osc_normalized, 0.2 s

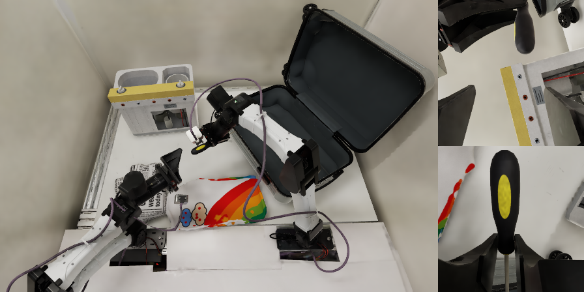R 311 33 193, -10 57 -82, 81 53 27, 19. L 230 144 226, 67 -73 -13, 10 26 -96, 76. Camera -174 -17 949, 53 2 -85, 1 -100 -2

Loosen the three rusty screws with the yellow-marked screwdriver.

[-0.007, 0.030, -0.001, 0.004, -0.010, 0.043, 1.00, -0.017, -0.016, -0.004, 0.015, -0.002, -0.022, -0.74]
